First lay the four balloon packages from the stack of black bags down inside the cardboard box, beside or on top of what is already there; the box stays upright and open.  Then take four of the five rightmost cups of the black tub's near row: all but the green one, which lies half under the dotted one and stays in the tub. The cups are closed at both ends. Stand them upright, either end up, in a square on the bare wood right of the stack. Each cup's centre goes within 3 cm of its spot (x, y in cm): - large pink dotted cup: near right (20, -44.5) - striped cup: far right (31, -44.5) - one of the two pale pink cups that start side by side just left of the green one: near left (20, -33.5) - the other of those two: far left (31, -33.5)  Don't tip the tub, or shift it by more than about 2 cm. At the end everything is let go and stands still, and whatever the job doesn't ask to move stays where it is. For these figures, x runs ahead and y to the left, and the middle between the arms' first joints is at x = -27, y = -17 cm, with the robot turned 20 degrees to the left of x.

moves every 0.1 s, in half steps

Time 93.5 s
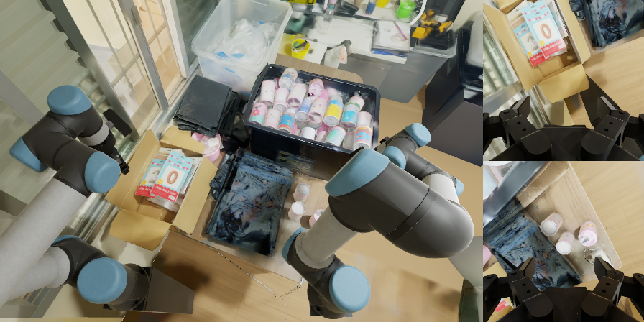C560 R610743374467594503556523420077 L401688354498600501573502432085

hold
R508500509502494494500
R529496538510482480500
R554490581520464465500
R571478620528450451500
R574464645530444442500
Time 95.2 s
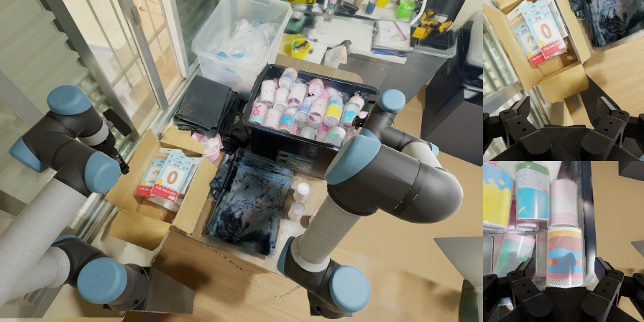C560 R630733418519593531594491468077 L401688354498600501573502432085

R520644520497502500500
R513598510
R503532500
hold
hold
hold
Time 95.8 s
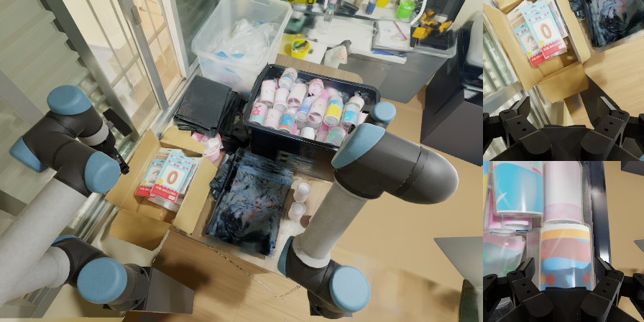C560 R632748420519594529594491468077 L401688354498600501573502432085

R501500498500500500460
R501500498500500500460
R500498500500500500460
R498496499500500500460
R500494500500500500460
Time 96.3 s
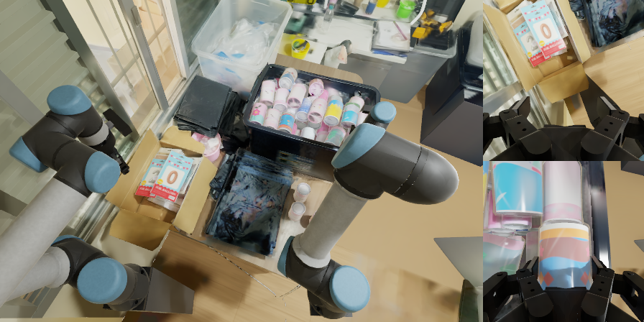C560 R632748420519594529594491468062 L401688354498600501573502432085

R500492500500500500460
R500444500
R500396500
R491374470497508510490
R481390440492518519490
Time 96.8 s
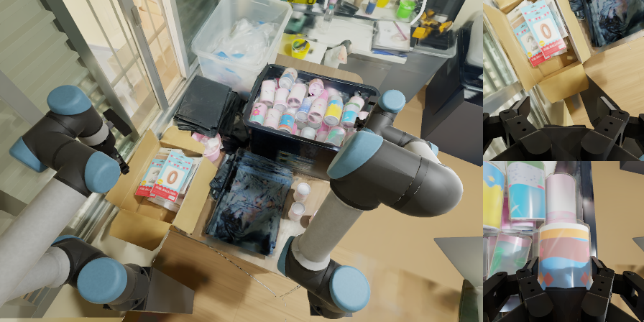C560 R630732417516595527594494465062 L401688354498600501573502432085

R471406411489526527490
R469412404486528527490
R466418397486530530490
R466418397485530532490
R480446438492518519490
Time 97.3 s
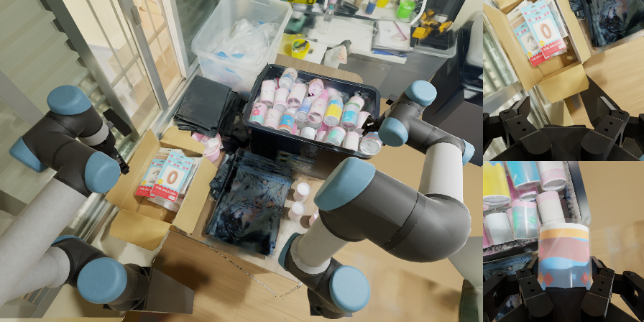C560 R623714394498599514583510446062 L401688354498600501573502432085

R493474477497508508490
R503498502
hold
hold
hold
R507536488494508511490
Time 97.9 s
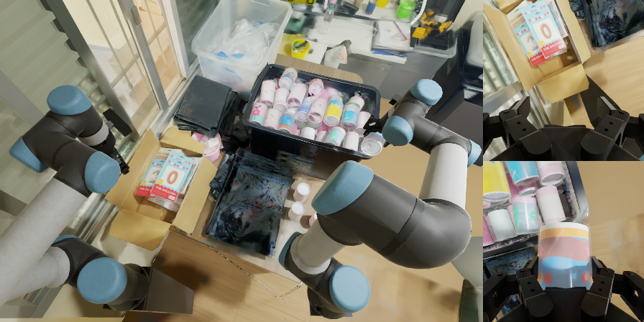C560 R623712393496599513582511444062 L401688354498600501573502432085

R514626450480532538490
R510726393462566574490
R484772350448592602490
R479676394463566570490
R458640401464566571490
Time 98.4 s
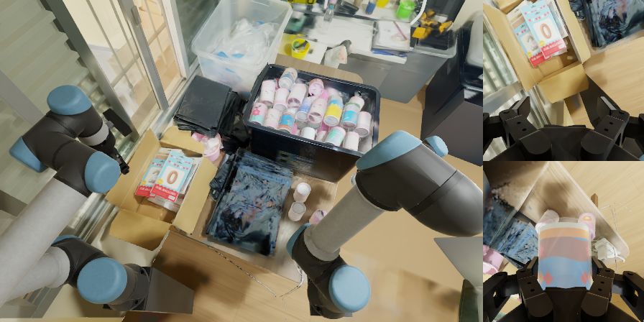C560 R621754371448585501535522409062 L401688354498600501573502432085

R447612412465566567490
R443608411466566570490
R469544462482532532490
R490510490495508509490
hold
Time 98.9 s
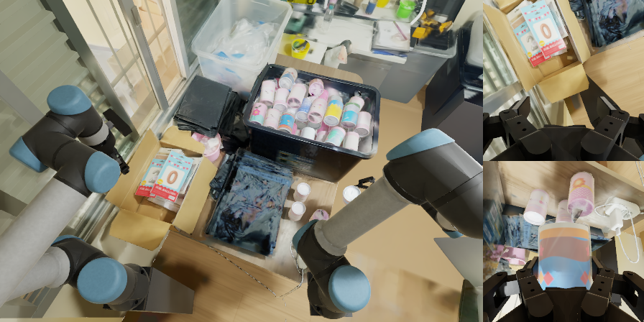C560 R614769359425565509499512401062 L401688354498600501573502432085

hold
hold
R498512506500502503490
R501542524498504506490
R500586548497508510490
R495630568494512513490
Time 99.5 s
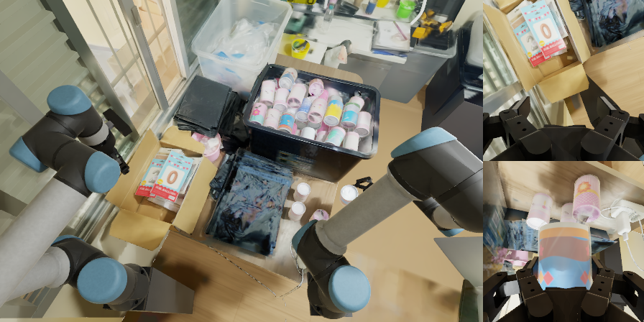C560 R614779364422562510496511401062 L401688354498600501573502432085

R482662575492516517490
R467682571491518518490
R452686561491518518490
R443674547491516518490
R445642531492512514490
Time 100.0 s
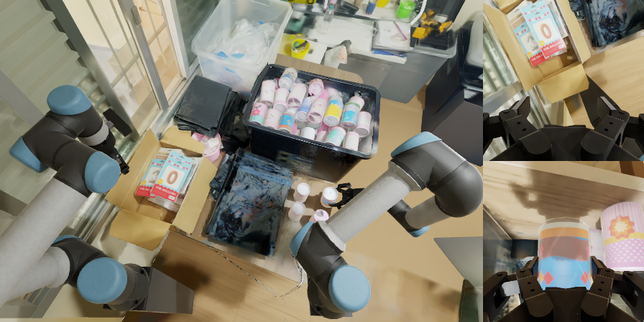C560 R605818378416552517482502402062 L401688354498600501573502432085

R459592516494506511490
R481542505
R496512502
hold
hold
hold
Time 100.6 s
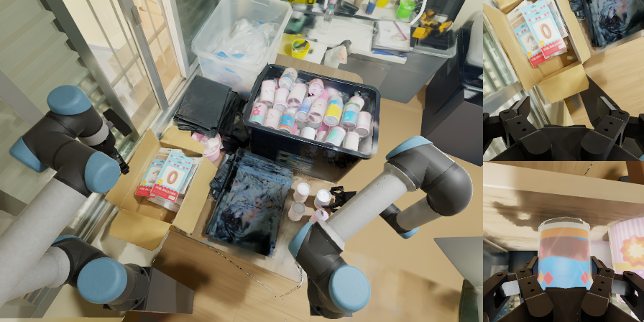C560 R601826379415550517480500402062 L401688354498600501573502432085

R502500501501500498523
R499496502501500498523
R524458496500500500523
R546418490500500500515
R565390482
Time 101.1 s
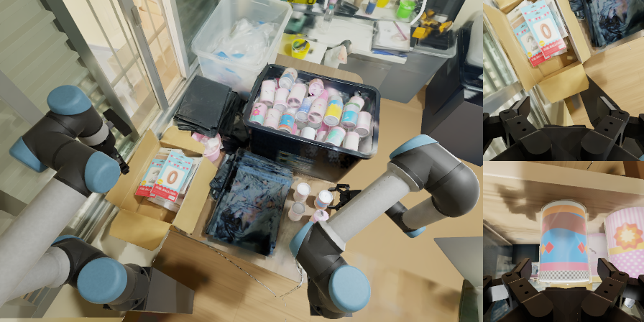C560 R606817378415550517480500402085 L401688354498600501573502432085

R562388480
R561390471
R557390466
R553392458
R553390455
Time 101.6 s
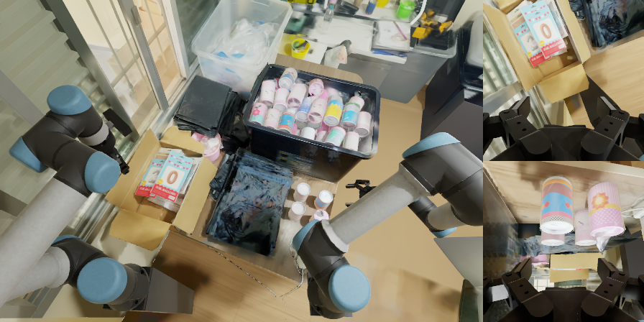C560 R619793371415550518480500402085 L401688354498600501573502432085

R534430470
R516468487
hold
hold
hold
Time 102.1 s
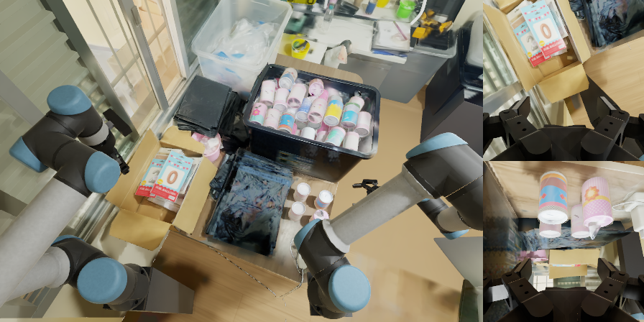C560 R622787369415550518480500402085 L401688354498600501573502432085

hold
hold
hold
hold
hold
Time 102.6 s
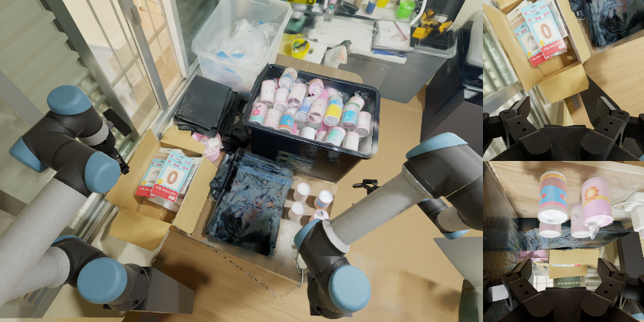C560 R622787369415550518480500402085 L401688354498600501573502432085

hold
hold
hold
hold
hold
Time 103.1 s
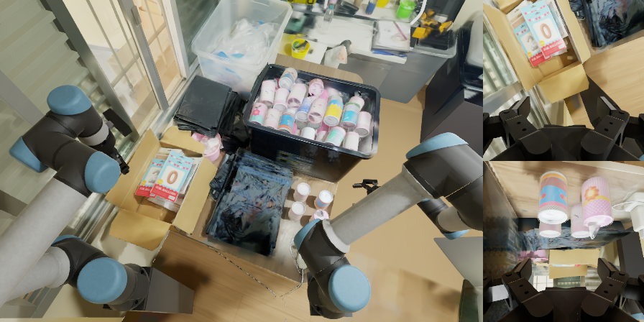C560 R623786369415550518480500402085 L401688354498600501573502432085

done
